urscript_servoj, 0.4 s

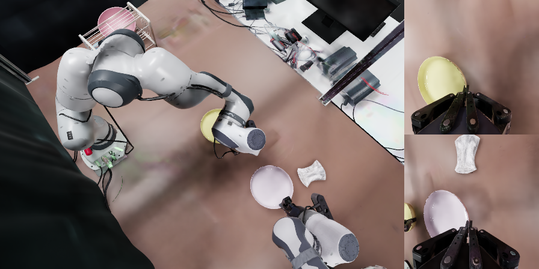R joints 18 9 20 -146 38 167 14, 403 -206 85, 9 33 -94, -23 -91 -34, 4. L joints -25 32 -24 -112 33 125 -54, 427 156 47, 6 30 -95, -26 -92 -30, 3. Camera 139 4 1053, 21 24 -95, 76 -64 0
servoj([0.3120, 0.1517, 0.3520, -2.5428, 0.6608, 2.9200, 0.2508]) # right
rq_move(243) # right
servoj([-0.4304, 0.5529, -0.4177, -1.9470, 0.5823, 2.1826, -0.9457]) # left
rq_move(247) # left

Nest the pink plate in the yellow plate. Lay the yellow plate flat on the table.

servoj([0.3286, 0.1968, 0.3541, -2.5128, 0.6462, 2.9396, 0.2816]) # right
rq_move(254) # right
servoj([-0.4692, 0.6101, -0.3882, -1.9108, 0.6296, 2.1951, -1.0020]) # left
rq_move(255) # left
